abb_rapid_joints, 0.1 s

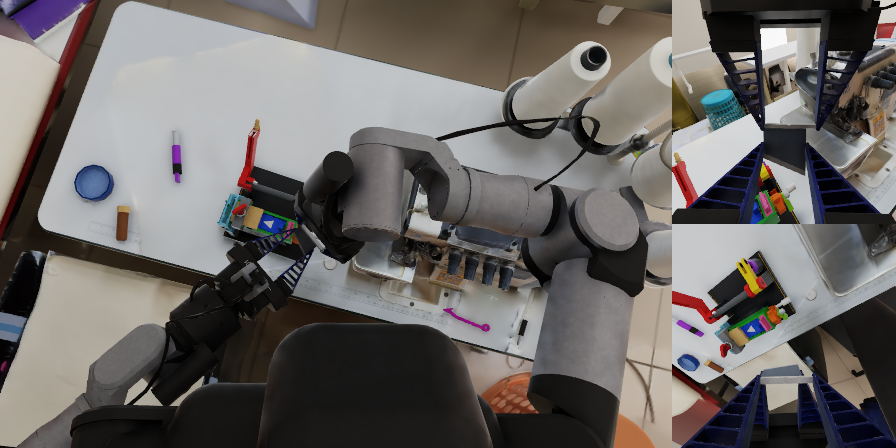R joints -75 -36 54 -110 -79 87 44, 294 34 248, 0 24 -97, -75 -64 -15, 53. L joints 17 52 -33 -131 -38 0 39, 286 57 229, 65 -73 -18, -76 -63 -16, 42. Camera 145 -1 1159, 18 0 -98, 0 -100 0
T_ROB_R: MoveAbsJ [-74.9,-36.0,54.2,-109.6,-79.3,87.4,43.5], vmax, fine, tool0;
T_ROB_R: g_MoveTo 52.8;
T_ROB_L: MoveAbsJ [16.6,51.9,-33.1,-131.3,-38.0,-0.4,39.2], vmax, fine, tool0;
T_ROB_L: g_MoveTo 42.3;

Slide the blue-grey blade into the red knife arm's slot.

T_ROB_R: MoveAbsJ [-74.9,-35.8,54.4,-109.4,-79.2,87.3,43.5], vmax, fine, tool0;
T_ROB_R: g_MoveTo 12.4;
T_ROB_L: MoveAbsJ [16.6,52.0,-32.9,-131.0,-37.8,-1.1,39.0], vmax, fine, tool0;
T_ROB_L: g_MoveTo 55.3;
